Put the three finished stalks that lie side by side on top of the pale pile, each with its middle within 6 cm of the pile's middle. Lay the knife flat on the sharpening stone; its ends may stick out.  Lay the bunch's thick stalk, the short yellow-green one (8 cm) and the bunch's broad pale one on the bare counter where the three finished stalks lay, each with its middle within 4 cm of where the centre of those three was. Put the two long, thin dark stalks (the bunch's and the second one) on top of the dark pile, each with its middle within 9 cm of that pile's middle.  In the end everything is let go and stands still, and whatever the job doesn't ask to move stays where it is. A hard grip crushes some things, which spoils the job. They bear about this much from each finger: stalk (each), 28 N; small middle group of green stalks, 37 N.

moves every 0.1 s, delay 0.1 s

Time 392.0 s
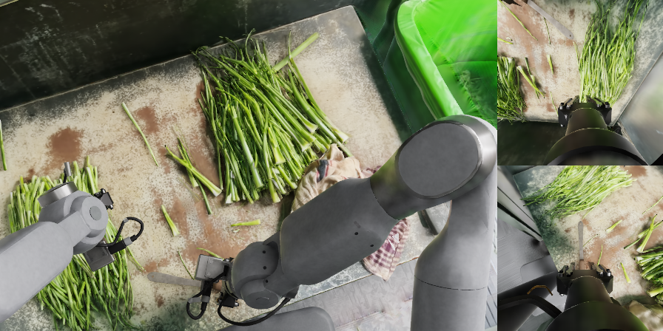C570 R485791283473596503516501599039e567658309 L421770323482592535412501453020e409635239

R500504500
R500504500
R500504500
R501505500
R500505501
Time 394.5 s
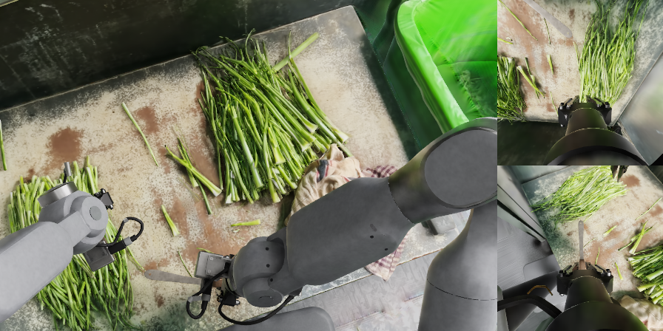C570 R486781283472596503515501599020e572650304 L421770323482592535412501453020e409635239

hold
R506488502500503500490
R513476505500506500490
R529469515501510500490
R544470522501513500490e551469461
R555481527500515500490e555475458
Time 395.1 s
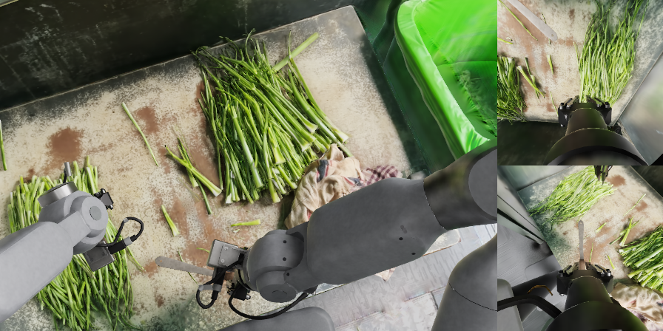C570 R494772286473596506526501597020e584645297 L421770323482592535412501453020e409635239

R558489530501515500490
R560496530500516500490
R559498529500516500490e550501461
R560500529500516500490e542500457
R561499529500515500490
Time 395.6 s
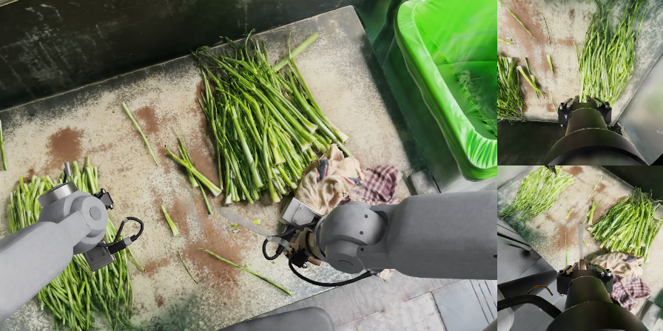C570 R523768302475596513551501586020e612641278 L421770323482592535412501453020e409635239

R562499525500516500490
R562499525500516500490e534510454
R563500521500516500490e524503453
R566499520501517500490
R566500516500516500490
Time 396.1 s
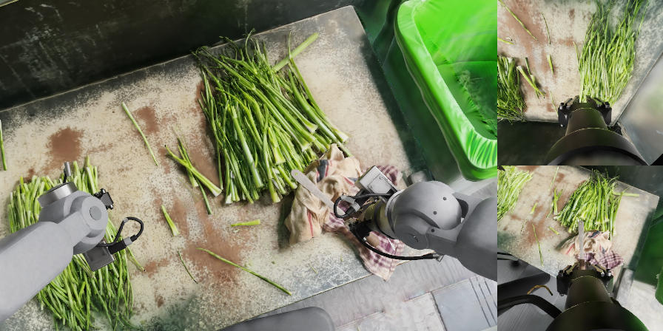C570 R555768314480596519572501569020e630645256 L421770323482592535412501453020e409635239

R565500515500516500490e497484464
R568500516501516500490e486473473
R570500515501516499490
R567507514500516499490
R563512514500515500490e488487505
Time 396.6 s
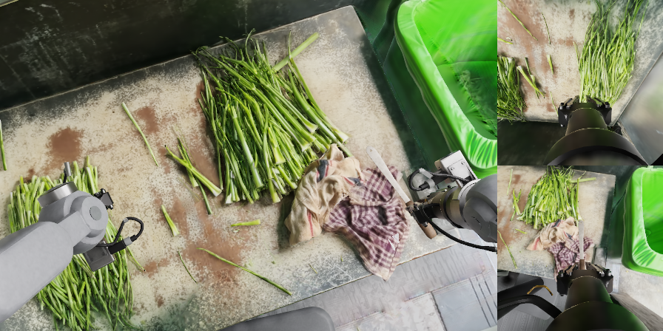C570 R587769321486596524588502547020e631640241 L421770323482592535412501453020e409635239

R547520510500512500490e487488518
R535525505500510498490
R516525500499505499490
R506521500e498504519
R502515501e494499519
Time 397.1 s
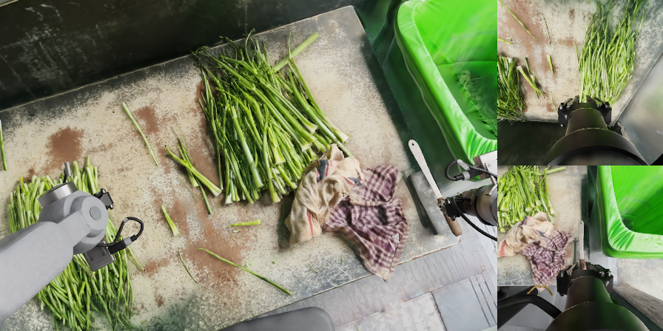C570 R604779325490596526595502533020e629639246 L421770323482592535412501453020e409635239

R502512500
R501506500
R501502501
R501500502
hold
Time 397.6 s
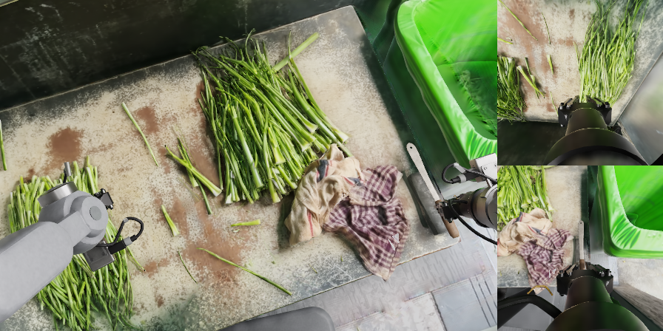C570 R604783325490596526595501532020e628640251 L421770323482592535412501453020e409635239

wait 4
R500505501
R500510502
R499511501
R500509500
R500505500500500500516e497499507
R500502500500500500516e495496505
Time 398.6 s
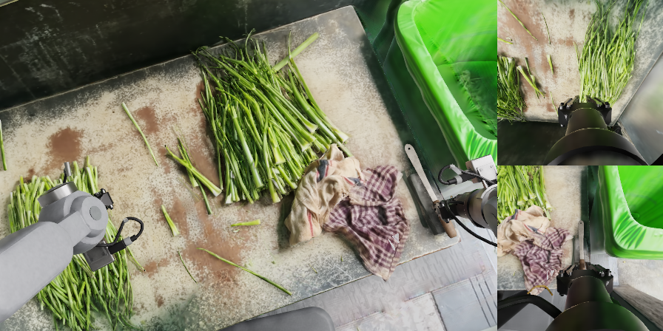C570 R604787326490596526595501533020e630643253 L421770323482592535412501453020e409635239

R500501498500500500513
R499501498
R499501497
R499501497
R499501497
R499501497
R499501498
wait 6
R499488498
R499474498
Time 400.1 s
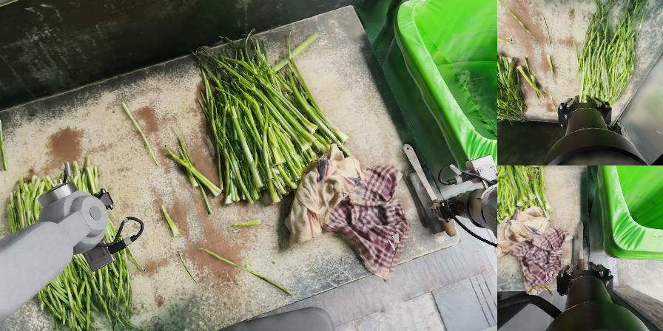C570 R604787325490596526595501532034e628641254 L421770323482592535412501453020e409635239

R484462500501495500488
R468460496501491500488
R450472491501488500491e474474495
R442484489501488500500e475480506
R437495485499487500500
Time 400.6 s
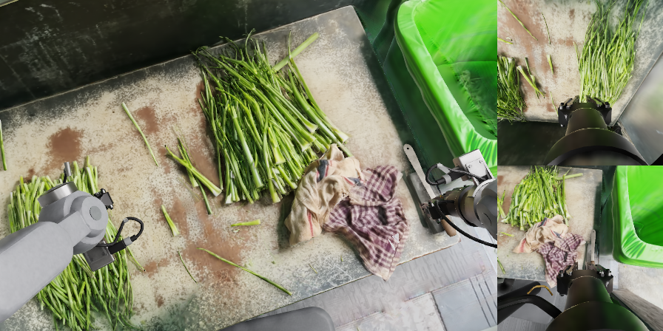C570 R590772322487596524590501543023e619630249 L421770323482592535412501453020e409635239

R437497486500487499500
R438499485500487499500
R438500483500487500500
R439501481500488500500
R439501480501487500500e474495529
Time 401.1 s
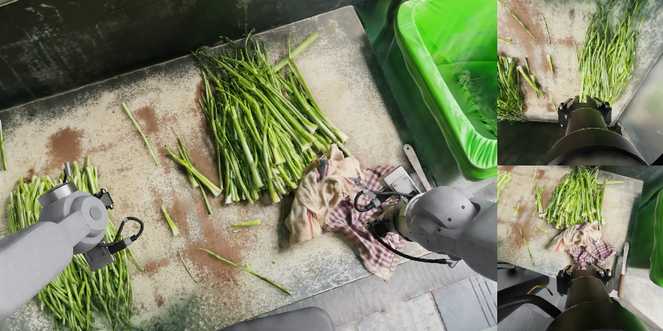C570 R559771313483596520579501561022e611627258 L421770323482592535412501453020e409635239

R440502477500487500500e470496531
R441503476500487500500
R441503475501487500500
R442504473500487500500
R443508472500487500500
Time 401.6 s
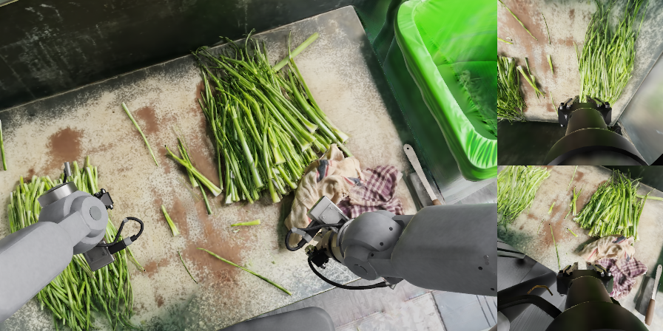C570 R530773300479596516564501577022e595626273 L421770323482592535412501453020e409635239

R444511474501487500500e455513539
R455518479500489500500e463521541
R465523486500491500500
R481524495500494500500
R491522499501496501500e495527527
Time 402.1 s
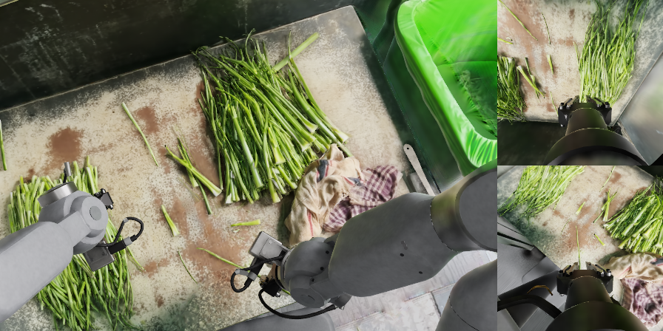C570 R509782288477597511549501587022e575633290 L421770323482592535412501453020e409635239

R497512503e505520517
R497503500
R496498504
R497498504
R497498503
R497498503
R498499503
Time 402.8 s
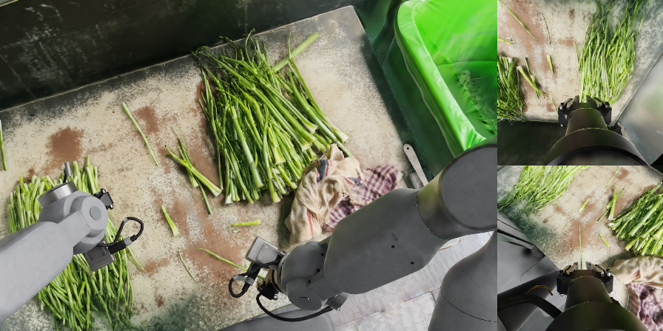C570 R508786288476597511547501588022e574639296 L421770323482592535412501453020e409635239

R498499503
hold
hold
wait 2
R499509500500499500500
R497518500500497500500
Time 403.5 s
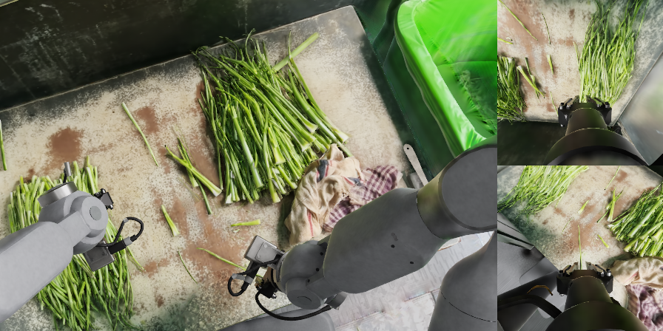C570 R507786289476596512547501588022e574640296 L421770323482592535412501453020e409635239

R500521499e500525519
R501517499e506526518
R500512497499500500491
R499508498499500500491
R500505500499500500493
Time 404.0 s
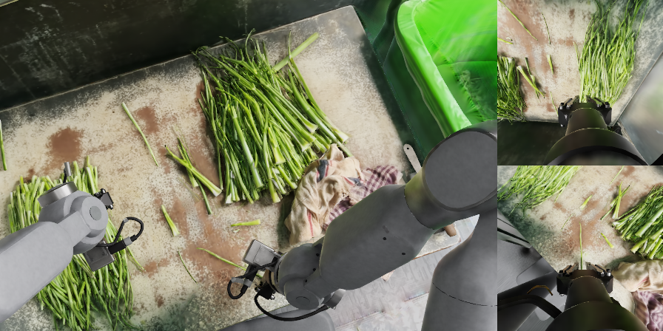C570 R506793288475596511544501590018e573648302 L421770323482592535412501453020e409635239

R502503500e505507504
R502503500499501499492e505507503
R503503500500501499493
R503502500
R502502499
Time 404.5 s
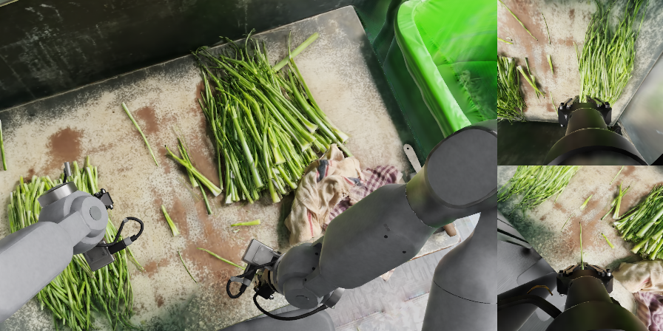C570 R506793289475596511545501589005e574649303 L421770323482592535412501453020e409635239

R502502499
R502502499
R502492499
R502482499
R499467500
R499459499e530476474
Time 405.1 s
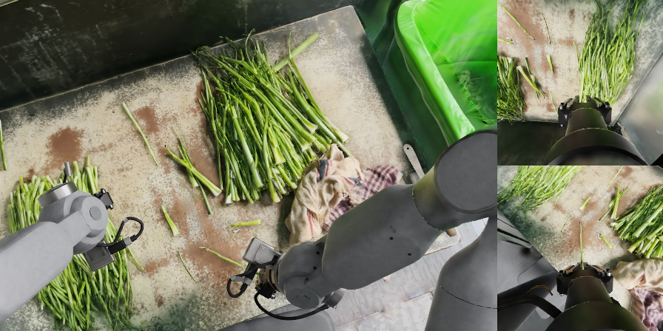C570 R507789289477597511545501589005e576646300 L421770323482592535412501453020e409635239

R498472500e522487484
R498490499
R500499498
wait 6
R501490507500503500500
R502479514500505500500
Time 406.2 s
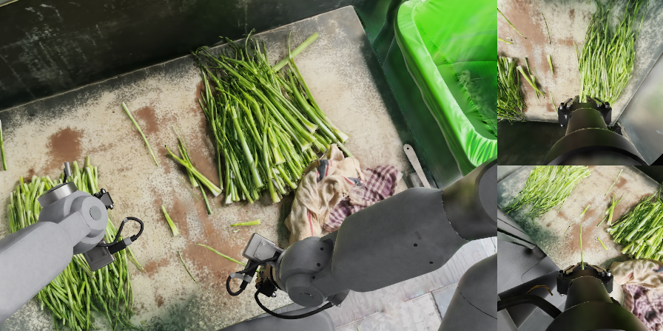C570 R507780289476597511546501589005e584640294 L421770323482592535412501453020e409635239

R502475535501508501500
R505478551501511501500
R508486563501514501500
R508492566501514501500
R509497566501513501500e495500502
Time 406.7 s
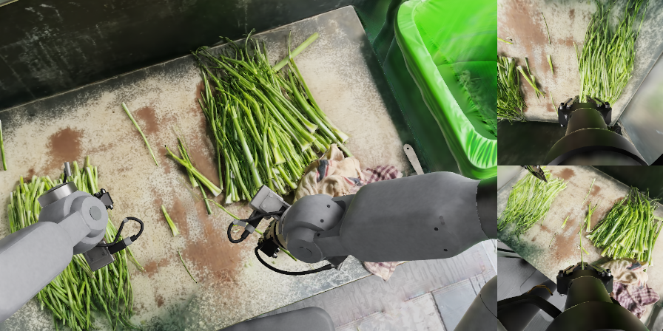C570 R509770309478596515560501580005e592637289 L421770323482592535412501453020e409635239

R510500566501513501500e490500505
R511500567501514500500
R511500567501514500500
R510500566501513500500
R511501566501513501500
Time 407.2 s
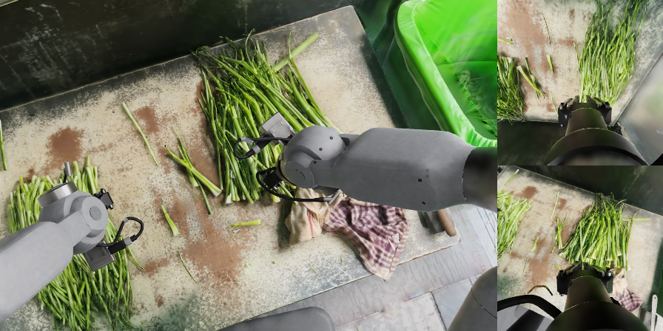C570 R513770340481596521576501565005e588639292 L421770323482592535412501453020e409635239

R510504564501513501500e480509515
R511506561501513500500e477511516
R509509548501509499500
R507513537501507500500
R504516520500504500500
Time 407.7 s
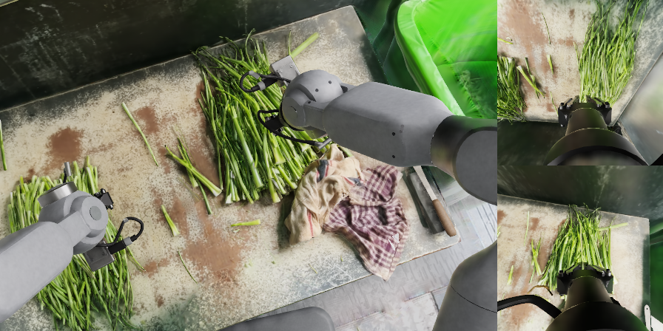C570 R517772368485596525587501549005e581645299 L421770323482592535412501453020e409635239

R503517511
R501514505
R501512502
R501507501500500500511
R501504500500500500511
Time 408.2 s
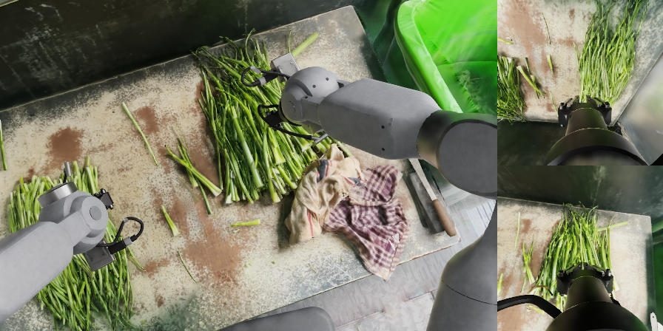C570 R517778372485596525588501547006e578649302 L421770323482592535412501453020e409635239

R501502501500500500509
R501502501
R501502501
hold
hold
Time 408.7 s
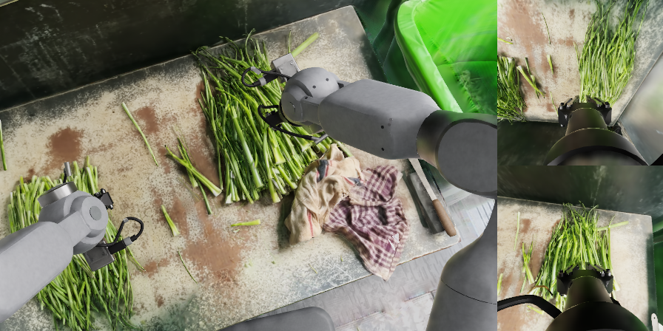C570 R517779372485596525588501547015e578649302 L421770323482592535412501453020e409635239

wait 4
R497487497
R493474494
R474474480501495500507
R457484466501490501507
R447497454500488501505
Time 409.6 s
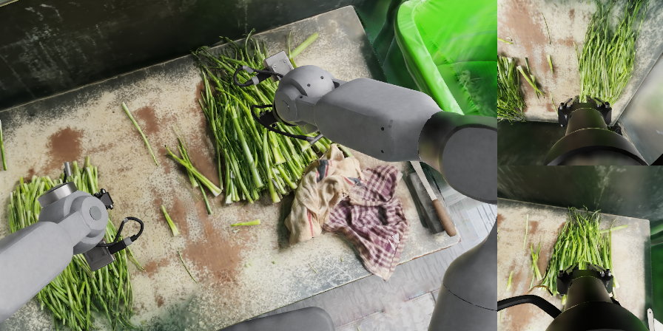C570 R511772367484595525586501550019e577646300 L421770323482592535412501453020e409635239

R448502455501489500500
R447508453501489500500e484508508
R448511454500488500500e487516512
R457521461499490501500
R466526470500491501500
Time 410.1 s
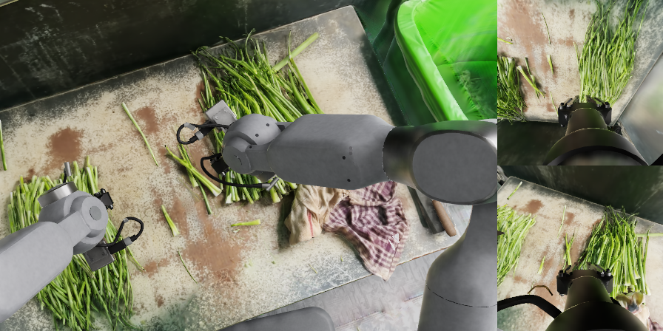C570 R486775345479595523575501566022e568647302 L421770323482592535412501453020e409635239

R484528483500494500500e496528516
R493525492500496500500e506531517
R499515498
R498503499
R498497502
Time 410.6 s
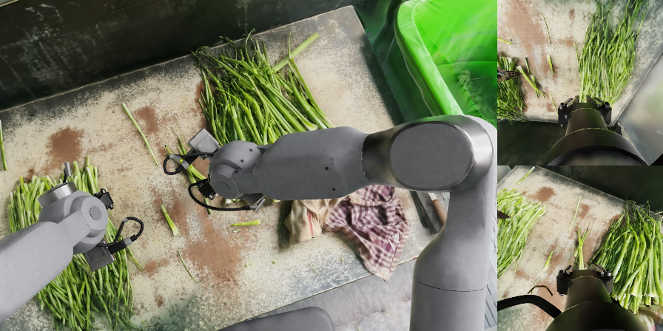C570 R480786338477595521569501572022e565657308 L421770323482592535412501453020e409635239

R499498502
R499498501
R499498501
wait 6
R500509499
R500518498500498500500
R502522497
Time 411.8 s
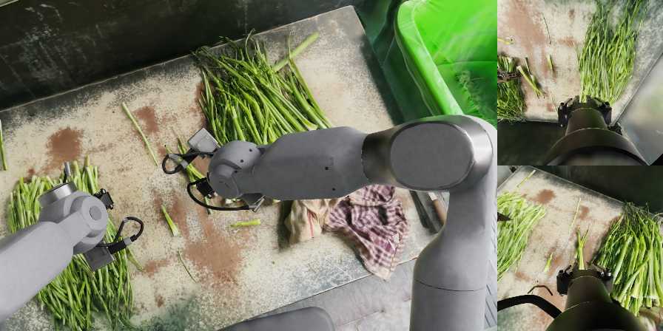C570 R479787339476595522569501572022e566658308 L421770323482592535412501453020e409635239

R502518498e504520508
R501510500499500500493e507516506
R500505498499500500493
R499501500500500500489
R500502499500500500492
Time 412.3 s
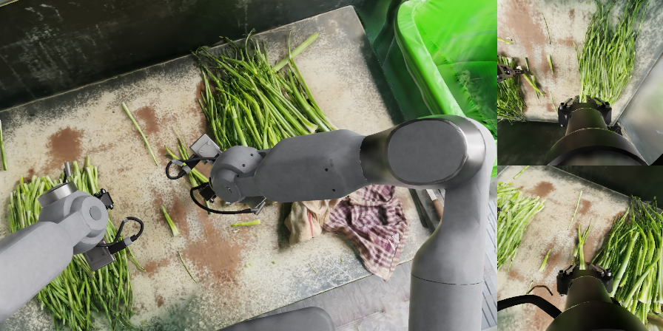C570 R480792338476595521568501573016e566663311 L421770323482592535412501453020e409635239

R500502499500500500493
R500502499500500500494
R500501499499500500494
R500493499
R500485499
R499472500
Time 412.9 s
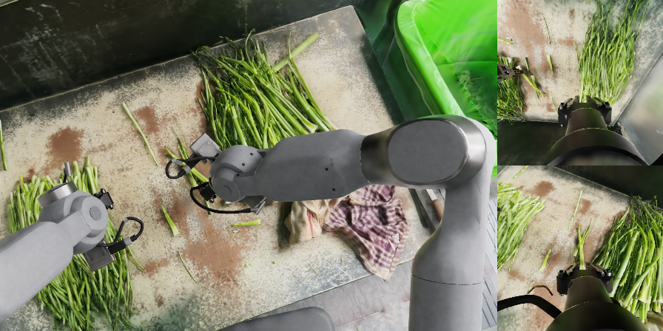C570 R480791338476595520568502573015e567663311 L421770323482592535412501453020e409635239

R500465501
R500476502e509491495
R500491502e505499499
hold
hold
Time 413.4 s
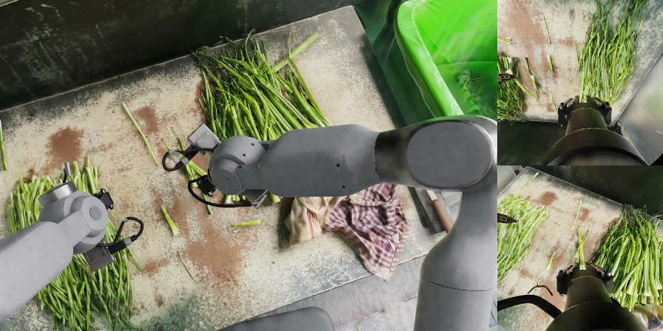C570 R480781338476595520569502573015e570658308 L421770323482592535412501453020e409635239

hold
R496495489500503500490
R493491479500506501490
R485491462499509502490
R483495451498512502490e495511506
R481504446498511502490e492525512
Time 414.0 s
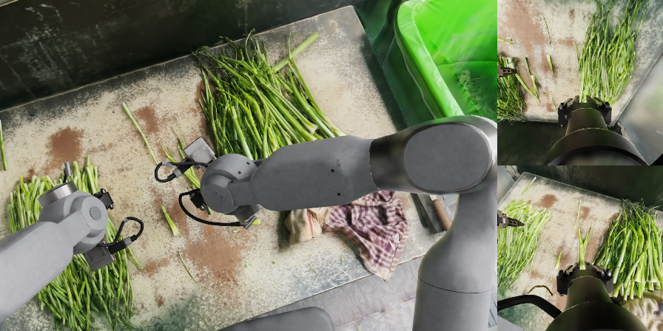C570 R476779328477595523577503564015e567657308 L421770323482592535412501453020e409635239

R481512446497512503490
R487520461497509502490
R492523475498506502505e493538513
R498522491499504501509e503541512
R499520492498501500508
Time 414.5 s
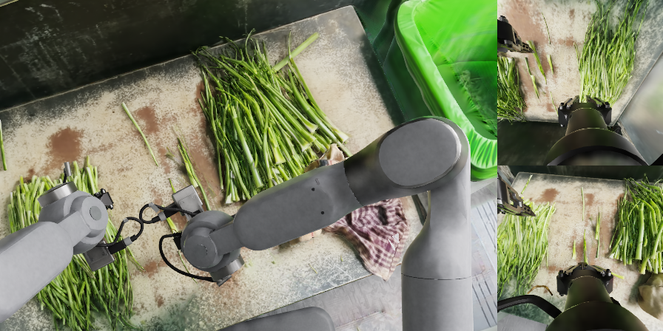C570 R470786310478595524586508550003e562670313 L421770323482592535412501453020e409635239

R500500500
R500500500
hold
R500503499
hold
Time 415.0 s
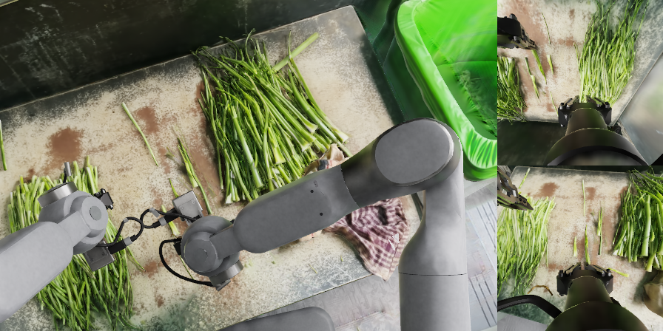C570 R470789309478595523586508550007e563676315 L421770323482592535412501453020e409635239

hold
R501491508500499500500
R502481515501497499500
R502486523502497499518e516511502
R501498523502497498518e515526505
R502506512500499499513
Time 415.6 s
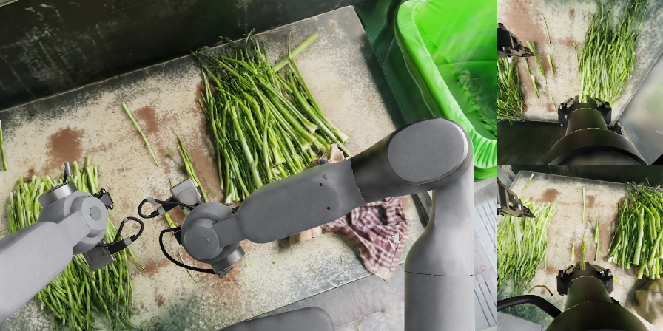C570 R471785315479595524584505554017e566676314 L421770323482592535412501453020e409635239

R499501505
hold
hold
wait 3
R499508499
R498516499
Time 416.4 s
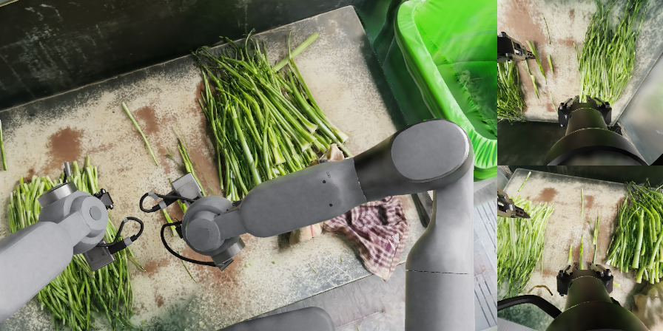C570 R471786317479595524584505554025e568681315 L421770323482592535412501453020e409635239

R500518498e502529503
R501515499e505533503
R501510498499501500489
R500504499499501500489
R500501501500500499486e503510500
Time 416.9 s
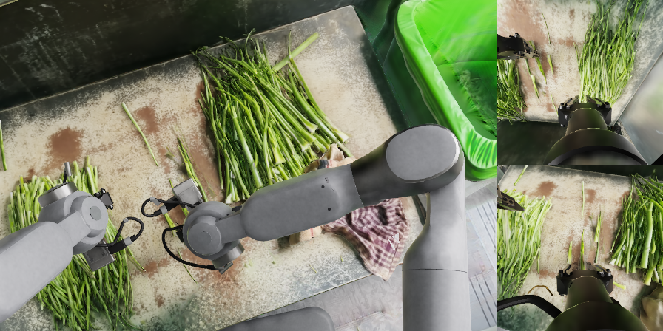C570 R471793316479595523584505554020e569690316 L421770323482592535412501453020e409635239

R500500501500500499492e502510500
R500500500500500500495
hold
hold
hold
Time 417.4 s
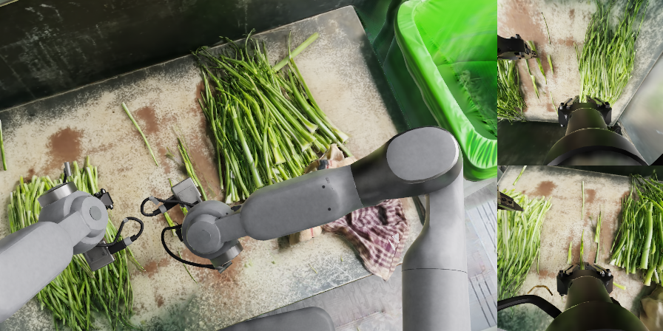C570 R471793317479595523584505554011e569693316 L421770323482592535412501453020e409635239

R501496500500500500505
R501493500
R500486501
R499482501e506504500
R499487501e505507500
R499497499
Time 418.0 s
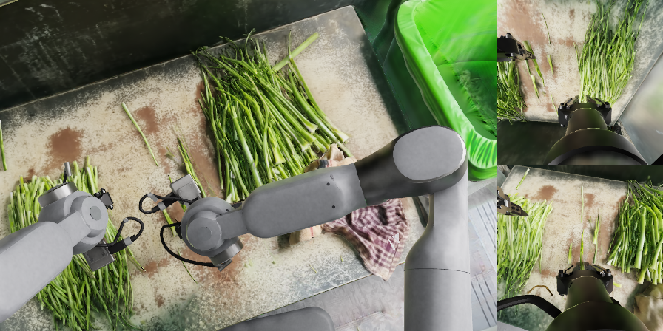C570 R471788317480595524584505554011e571692316 L421770323482592535412501453020e409635239

hold
hold
hold
R494503496500502500500
R487506492500503500500
R488510492
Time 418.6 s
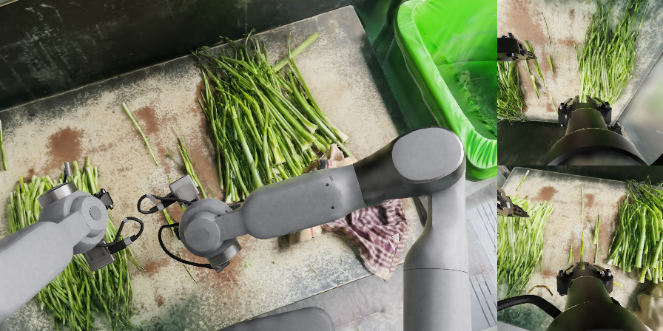C570 R469788316480595524585505553011e570694316 L421770323482592535412501453020e409635239

R494511497500502500500
R499511500
R499510499
R500506500500500500514
R500503500500500500509
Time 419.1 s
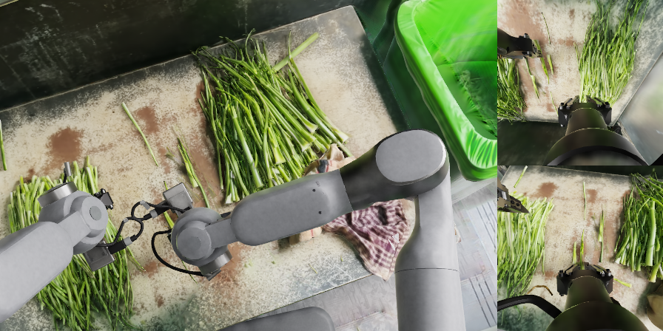C570 R467793314480595524586505551012e566697317 L421770323482592535412501453020e409635239

R500501500500500500506
hold
hold
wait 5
R501487501
R501473502
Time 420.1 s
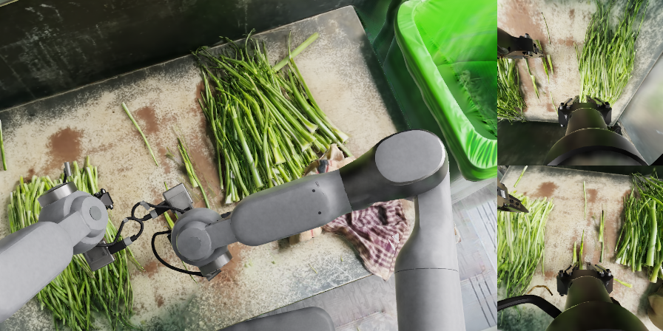C570 R467793314480595524586505551020e566696317 L421770323482592535412501453020e409635239

R507465524501504500500
R514467543502507499500
R519483552502508498500
R516496548502507499500e513505499
R512510531501505499500e508513500
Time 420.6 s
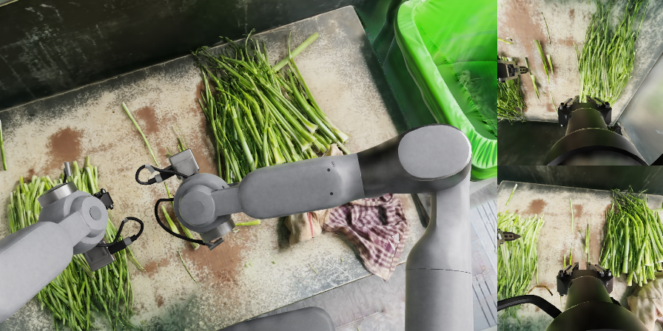C570 R473782329484595527590502544020e571690316 L421770323482592535412501453020e409635239

R507517516500504499500
R502511505
R500504502
R498499501
R499498500
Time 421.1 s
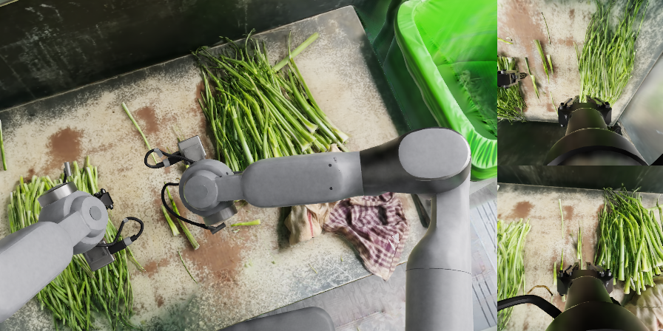C570 R475786336487595528592501540020e572695316 L421770323482592535412501453020e409635239

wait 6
R501508501500499500500
R501516502500498500500
R502520500
R502517500
R501512500500500500493
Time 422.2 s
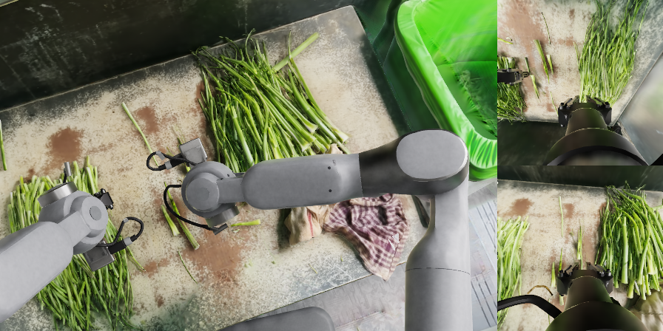C570 R475791336486595528591501542020e573697316 L421770323482592535412501453020e409635239

R501510499500500500493
R500506498499499500495
R500504498
R501503499499500500492
R501503499500500500492
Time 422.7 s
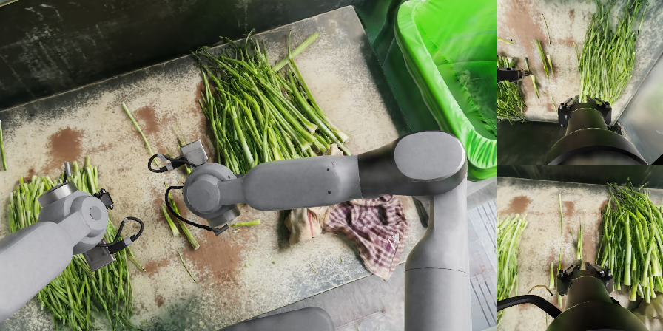C570 R475793336485595528591502542012e573698316 L421770323482592535412501453020e409635239

R501503499
R500502499
R500502499
R500502499
R500494499499500499506
R501486499
